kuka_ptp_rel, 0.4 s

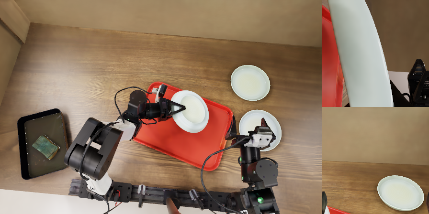R joints 13 26 14 7 13 -2, 274 -227 252, 100 -1 -7, -1 -100 6, 92. L joints -19 107 36 55 58 -79, 326 -14 149, 20 -97 -13, 7 -12 99, 15. Camera 74 51 924, 31 2 -95, 9 -100 1

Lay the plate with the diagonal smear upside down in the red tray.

R: PTP_REL {A1 0.32, A2 0.11, A3 -0.07, A4 0.30, A5 0.29, A6 -0.57}
R: GRIP(93.2)
L: PTP_REL {A1 -0.18, A2 6.87, A3 -0.51, A4 7.62, A5 0.42, A6 1.06}
L: GRIP(0.0)
